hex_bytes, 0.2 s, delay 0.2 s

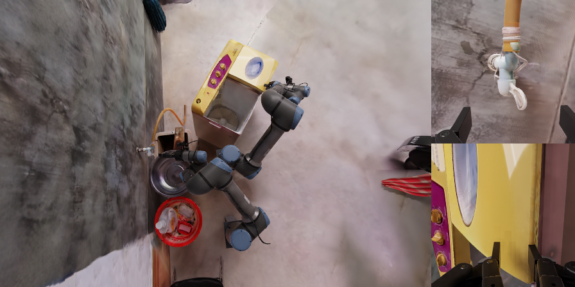R 392 1439 828, -79 47 40, 42 88 -21, 30. L -378 1420 288, -96 24 10, 26 93 27, 88. Camera 2259, 0 97 25, 100 0 0

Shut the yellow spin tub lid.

801853829800800800A7D800800800800800800000
